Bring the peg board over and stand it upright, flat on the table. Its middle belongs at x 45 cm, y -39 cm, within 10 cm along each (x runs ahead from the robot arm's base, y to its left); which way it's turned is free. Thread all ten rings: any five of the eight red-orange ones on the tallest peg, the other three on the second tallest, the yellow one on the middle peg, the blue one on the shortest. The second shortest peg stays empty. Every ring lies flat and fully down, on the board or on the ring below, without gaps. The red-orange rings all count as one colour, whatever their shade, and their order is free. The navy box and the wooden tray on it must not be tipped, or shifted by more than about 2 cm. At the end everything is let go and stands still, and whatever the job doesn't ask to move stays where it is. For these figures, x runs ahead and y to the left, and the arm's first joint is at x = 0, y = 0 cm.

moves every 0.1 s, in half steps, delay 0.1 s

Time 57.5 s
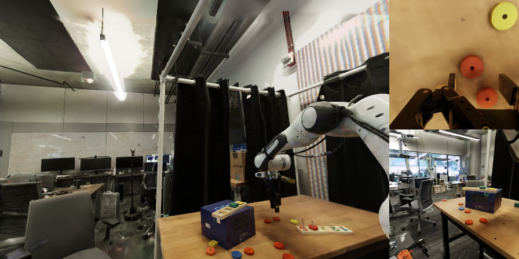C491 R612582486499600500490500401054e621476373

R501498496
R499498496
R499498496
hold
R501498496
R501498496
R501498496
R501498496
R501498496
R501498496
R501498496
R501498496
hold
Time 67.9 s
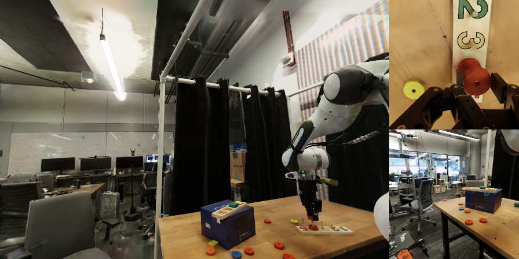C491 R639579449500600499489499401036e623457346

R498496499
hold
hold
R497502503
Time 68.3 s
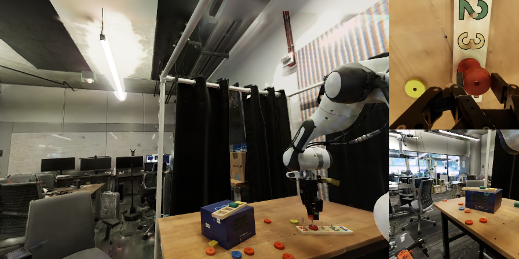C491 R639579449500600500490500401036e623457345

R499502502
hold
hold
hold
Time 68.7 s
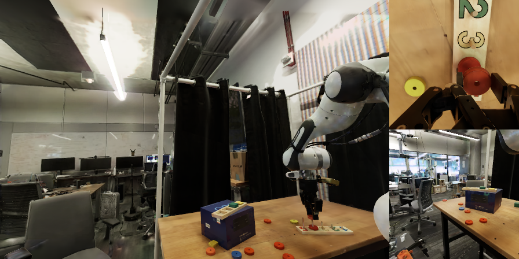C491 R638579449500600500490500401036e623457345

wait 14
R499502504
R500506506
R499508504
R499508502
R499506502
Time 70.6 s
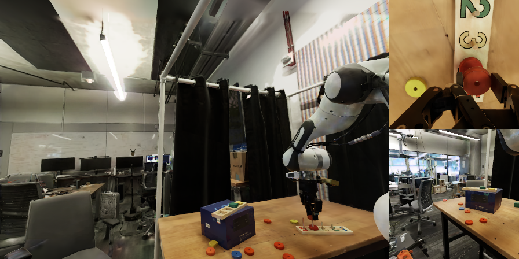C491 R638580449499600500490500401036e623457346

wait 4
R500504500
R499510498
R501510498
R501508498
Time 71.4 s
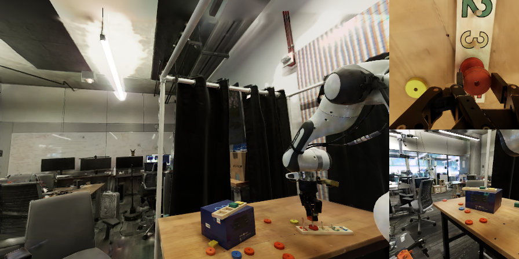C491 R638581450499600500490500401036e624457346

R501504498
hold
hold
hold
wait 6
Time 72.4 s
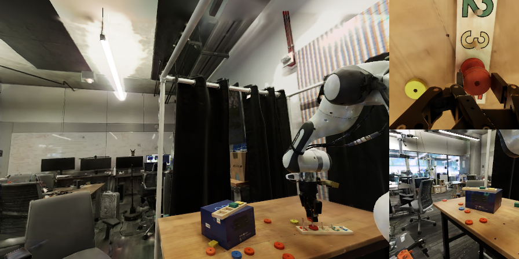C491 R638581450499600500490500401036e624458347

hold
hold
hold
hold
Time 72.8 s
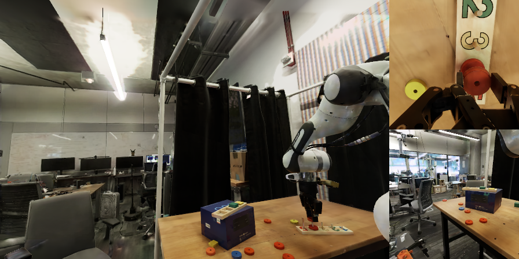C491 R638581450500600500490500401036e624458347

hold
R499510498
R499522498
R500526500
R500530500
R501526502
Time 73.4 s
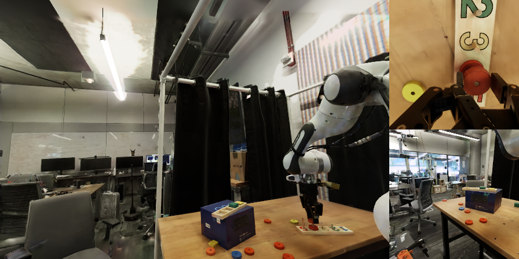C491 R638583449500600500490500401036e624458347

R501522504
R501516504
R501512504
R501510504
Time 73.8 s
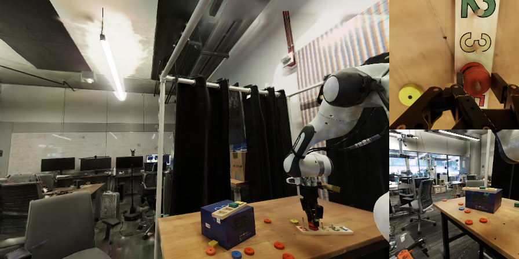C491 R638586449500600500490500401036e625459349

R501508504
R501506504498500501517
R501506504498500501517
R501506504498500501517
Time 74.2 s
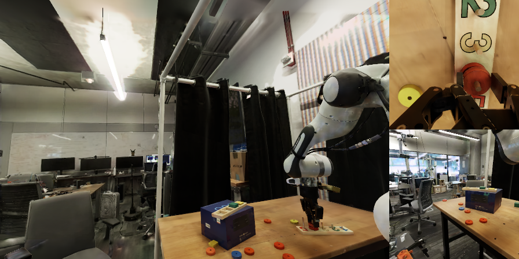C491 R638587449500600500490500401042e625459349

R501504504500500500512
R502502506
R500500506
R500500506
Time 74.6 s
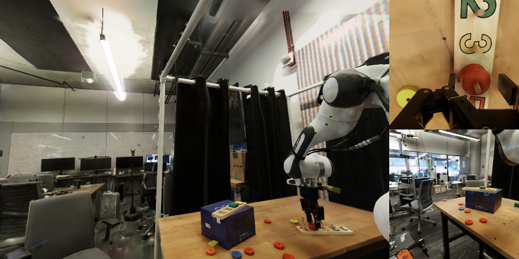C491 R638587449500600500490500401053e625459349

R499500504
R501500504
hold
hold
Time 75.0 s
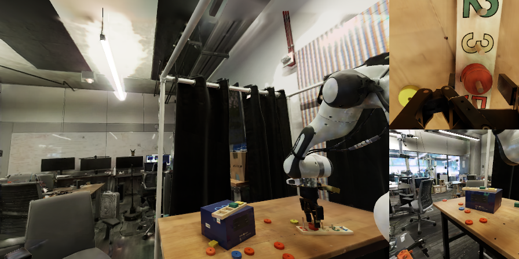C491 R638587450500600500490500401053e625459350

hold
R498488499
R494478500
R470466505
R443456506
R418462503
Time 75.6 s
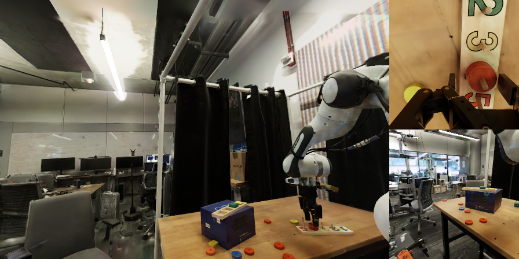C491 R637586452500600501490501401053e624459350

R402468501
R398478499
R427484494494500500500
R434488502494502500500
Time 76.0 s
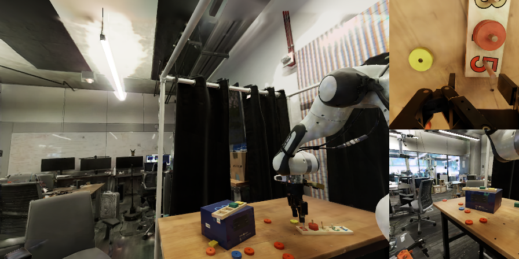C491 R621583455500600502490502401053e621459350

R435490513494502500500
R429492523
R429498542
R436500558494500500500
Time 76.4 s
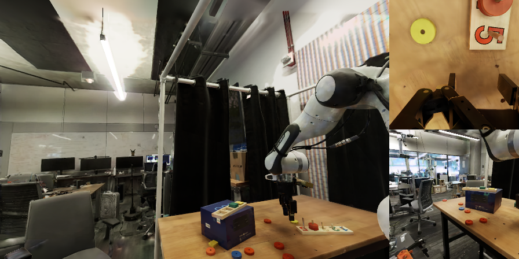C491 R613581458500600502489502401053e619460352

R443502571494500502500
R462504555494502502500
R469504553494502502500
R474504547494502500500
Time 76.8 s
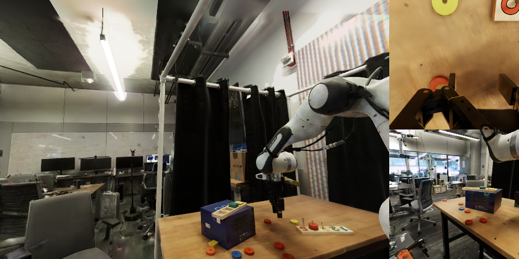C491 R605582467500600503489503401053e618463358

R474500547494500500500
R475498543494500500500
R479498535494500502500
R484498525494500502500
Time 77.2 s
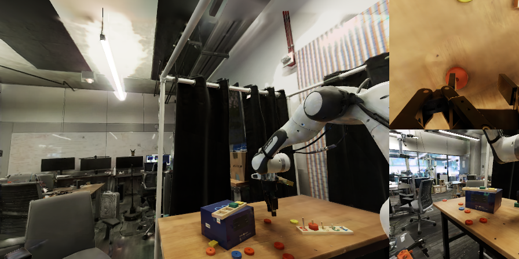C491 R601582474500600503489503401053e618467364

R489498520494500502500
R490498515494500500500
R489498514494500500500
R489498512494500500500
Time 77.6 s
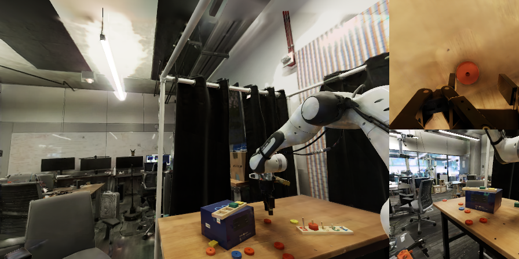C491 R599582479500600502489502401053e617470368

R489498512494500500500
R493496506494500500500
R496496501494500500500
R499496496
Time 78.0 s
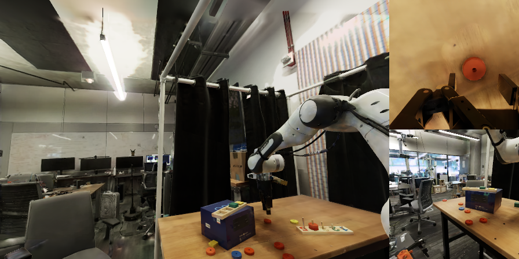C491 R598582481500600502489502401053e617472370

R500496494
R502496491
R501496489
R500496492
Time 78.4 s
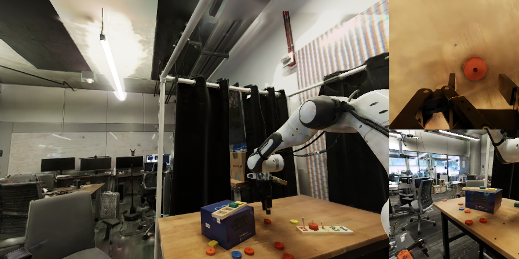C491 R598582481500600501489501401053e617472370

R498496494
R497498497
hold
hold
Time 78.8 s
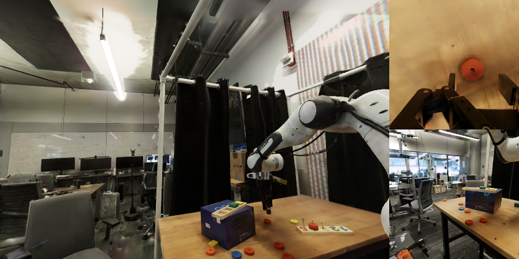C491 R598582480501600500489500401053e617472370

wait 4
R502508499
R502516499
R502530499
R502538501
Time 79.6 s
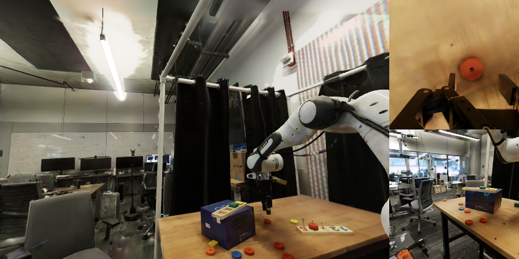C491 R598583480500600499489499401053e617473370

R503538503
R502536508
R503530510
R503526510506500500500
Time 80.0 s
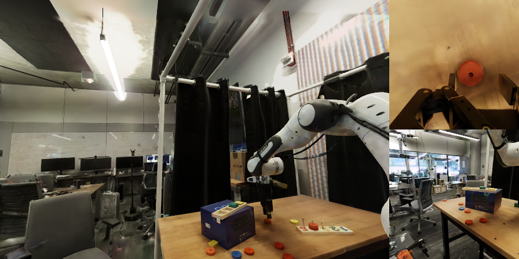C491 R598588479500600497489497401053e617475372

R503524510506500500500
R504518507506500500500
R504516507506500500500
R506516507
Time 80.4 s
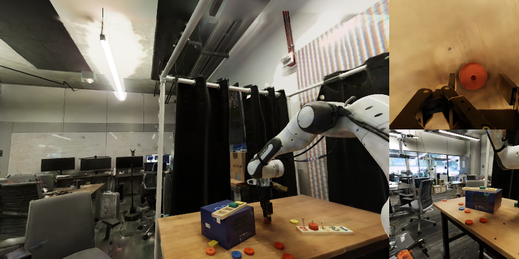C491 R597591479500600497489497401053e617476373

R506516507
R506514505
R506512505
R506508505
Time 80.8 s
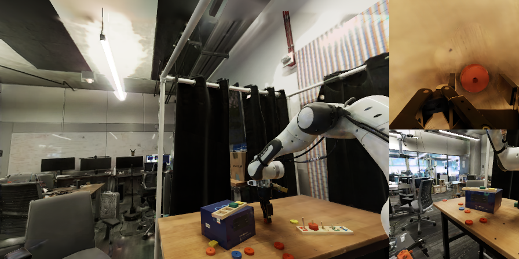C491 R597592479499600497489497401053e618477374

R506506505
R506504505
R506504505
R504504501
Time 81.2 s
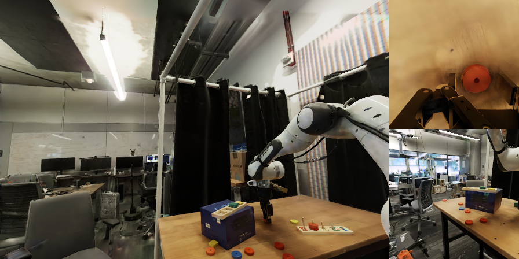C491 R597593480499600499489499401053e618477374

R506502498
R503500497
R503498497
R501496498
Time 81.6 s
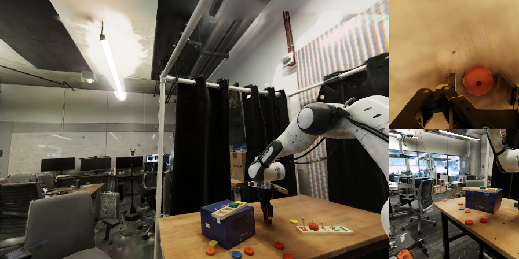C491 R598594480499600500489500401053e618477374

R501494498
R501494498
R501494498
R499496496
R499498496
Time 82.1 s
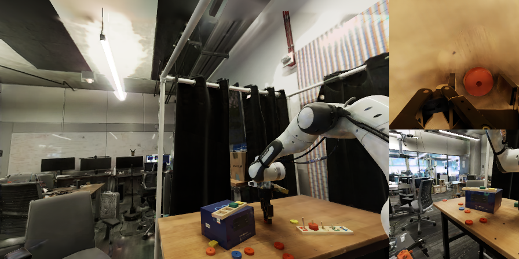C491 R598593480499600500489500401053e618476374

hold
hold
hold
hold
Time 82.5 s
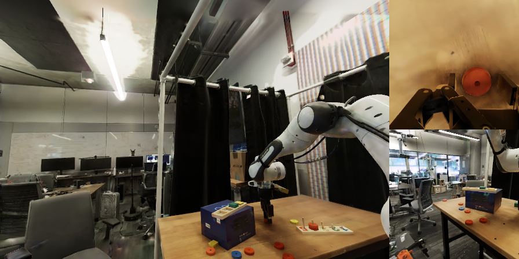C491 R598593480500600500489500401053e618476374

R498500501500500500460
R498500501500500500460
R498500501500500500460
R500500500500500500460
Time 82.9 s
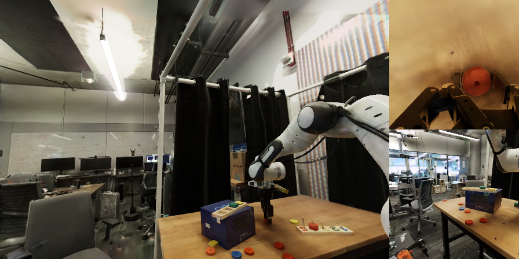C491 R598593480500600500489500401039e618476374

R500500500500500500464
R500500500500502500464
R500500500500502500464
hold
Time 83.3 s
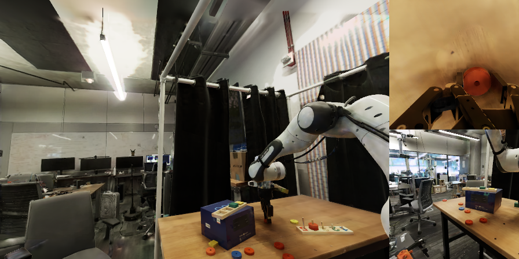C491 R598593480500600500489500401036e618476374

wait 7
R500488500
R500476500
R512452490
R525432480
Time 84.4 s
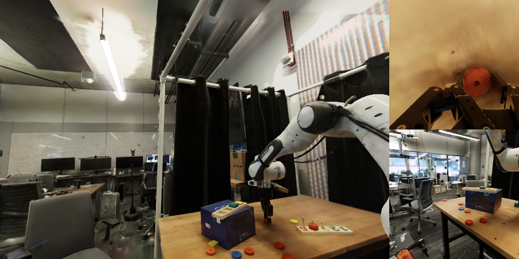C491 R598592480500600501488501401036e618475373

R547432459
R560438443
R568450432495496504490
R572460427495494504490
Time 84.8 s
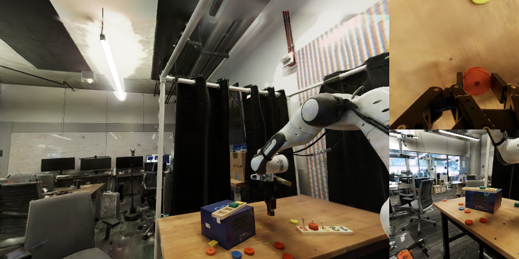C491 R606582477501600502486502401036e619469366

R572464425495494504490
R570464426495494504490
R548472442495494504490
R548472442497494505490
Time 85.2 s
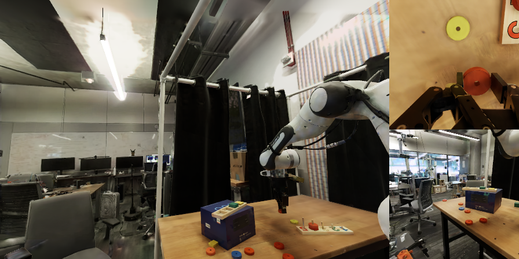C491 R617577468502600501486501401036e621463358

R549472440497494505490
R560468435497494505490
R548474449497494505490
R549474448497494505490
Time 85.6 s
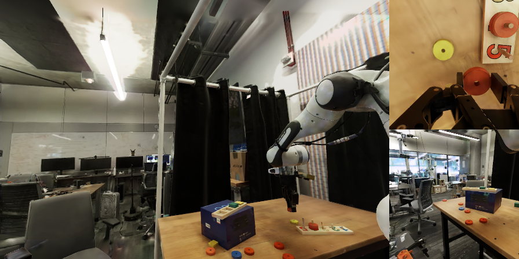C491 R625574462502600501486501401036e621460352

R549474446497494505490
R551476446497492505490
R548492449497492505490
R539506455497492505490
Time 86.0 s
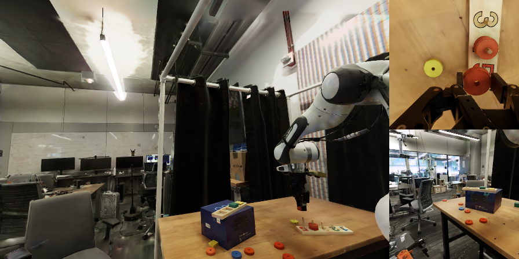C491 R633571456502600501486501401036e622457346

R523512466497494505490
R511522480499494504490
R502524493501494504490
R500524500503492503490
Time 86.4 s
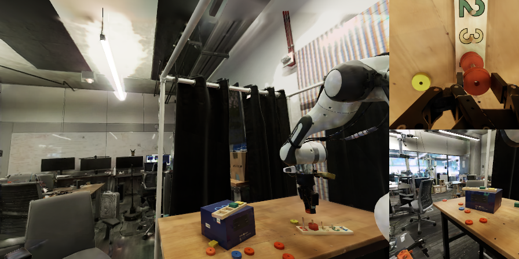C491 R638573450501600499486499401036e622456344

R501522502503492503490
R504522505503494503490
R504516507501494504490
R505518509501494504490
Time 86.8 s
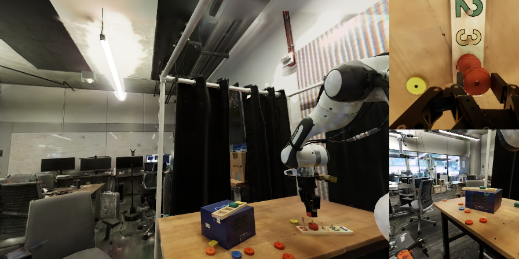C491 R638576448501600499486499401036e622456344

R503520512501494504490
R504520513503492503490
R502518514503492503490
R502514514503492503490
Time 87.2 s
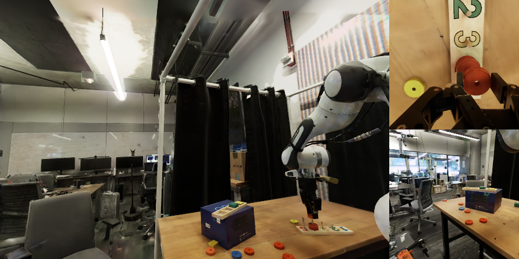C491 R638578448501600499486499401036e622456344

R502510514501494504490
R502508514501494504490
R502506514501494504490
R500506515501494504490
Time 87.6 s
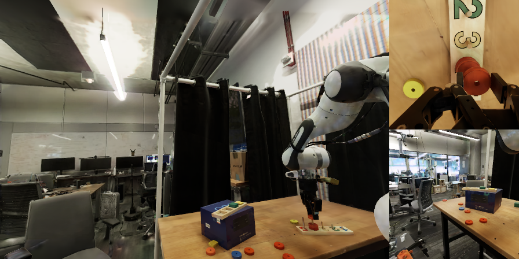C491 R638578448501600499487499401036e622456344

R498504513
R495502512
R495500510
R497498505
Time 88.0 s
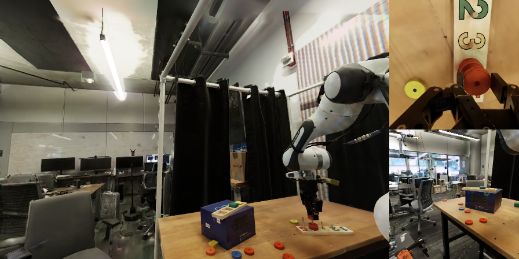C491 R639579449500600500489500401036e623457345

hold
hold
hold
R499498496
R499498496
R499498496
R499498496
R499498496
R499498496
R499498496
R499498496
R499498496
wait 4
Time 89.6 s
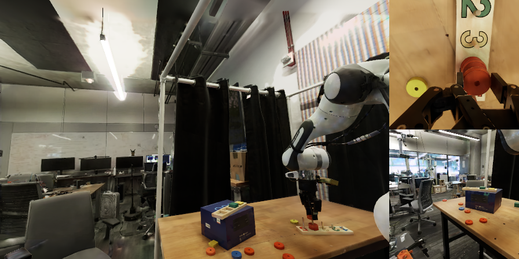C491 R638579450499600500489499401036e623457346

R499500498
R501504496
R501506496
R501508496
R501508496
R501508496
R501508496
R501508496
R501506498
R500504500
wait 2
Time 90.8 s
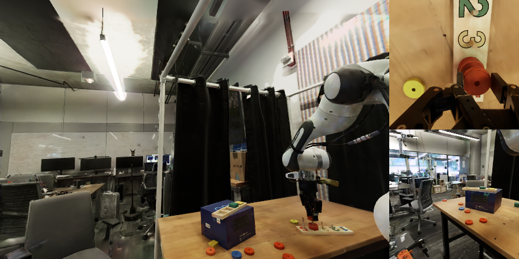C491 R638580449499600499489499401036e623457346

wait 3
R501502504
R502504501
hold
hold
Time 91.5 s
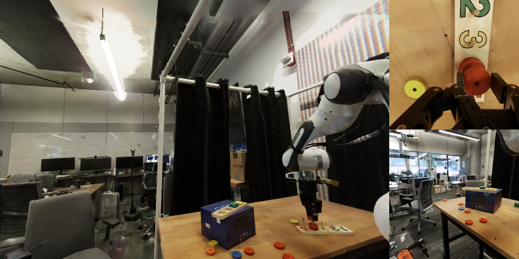C491 R638580449499600500489500401036e623457346

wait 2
R502504501
R502508501
R500508500
R500508500
R501506502
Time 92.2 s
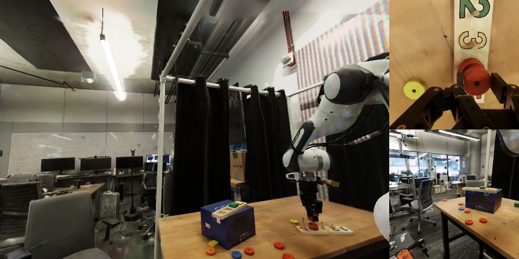C491 R638581449499600500489500401036e623457346

R501504502
R501504502
hold
hold
hold
